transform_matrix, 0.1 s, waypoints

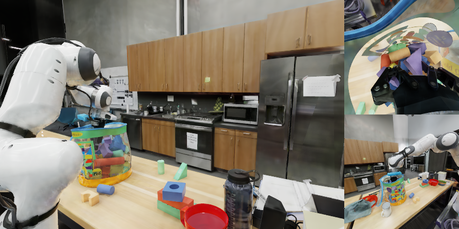R 493 414 175, -26 10 -96, 37 93 0, 69. Camera -173 -478 490, 86 50 -14, 50 -87 -3
matrix: -0.893 0.369 -0.257 0.493 0.355 0.929 0.102 0.414 0.277 0.000 -0.961 0.175; gripper: 0.069

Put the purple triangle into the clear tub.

matrix: -0.897 0.362 -0.253 0.500 0.348 0.932 0.099 0.414 0.272 0.001 -0.962 0.242
